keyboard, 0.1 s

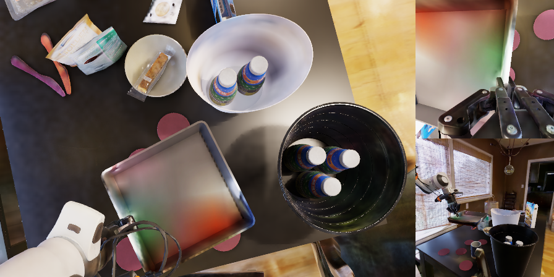R -132 857 -103, 33 93 18, -83 37 -41, 6. Camera 1153, 3 100 8, 100 -3 0

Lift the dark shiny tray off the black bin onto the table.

> a25 f13 w3 x6
